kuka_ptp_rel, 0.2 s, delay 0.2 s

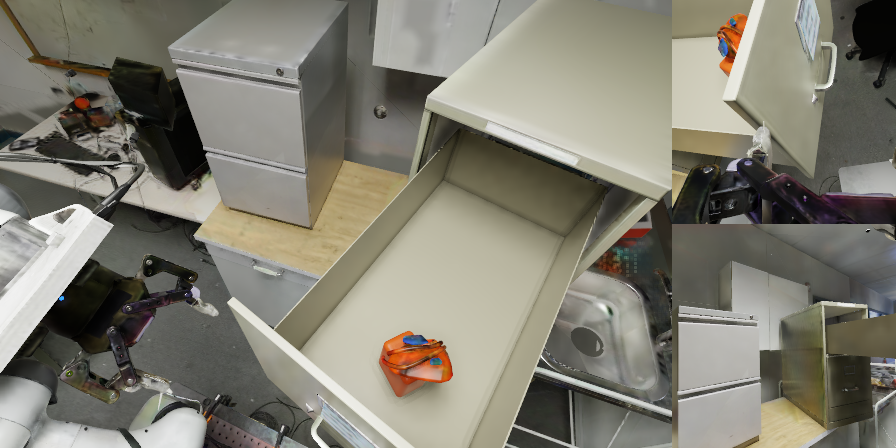R joints -75 -55 14 -86 -1 79 -141, 161 -135 699, 15 -71 -69, -96 7 -28, 82. Camera 96 -345 1110, 58 25 -77, 40 -92 0

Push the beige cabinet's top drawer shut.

PTP_REL {A1 3.16, A2 -3.06, A3 -4.10, A4 -6.47, A5 2.13, A6 4.30, A7 0.17}
GRIP(81.7)
